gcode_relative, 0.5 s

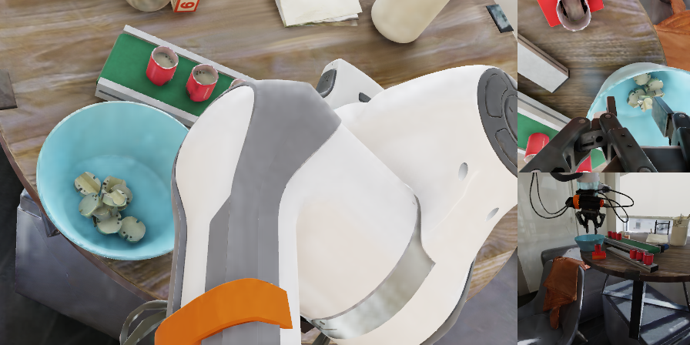R 545 -185 111, 23 23 -95, -38 92 13, 41. Camera 298 0 711, 40 -34 -85, -14 -94 31

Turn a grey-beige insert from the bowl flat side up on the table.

G91 G1 X21.3 Y31.8 Z-21.2 A7.5 B-0.3 C-9.9 S41.0
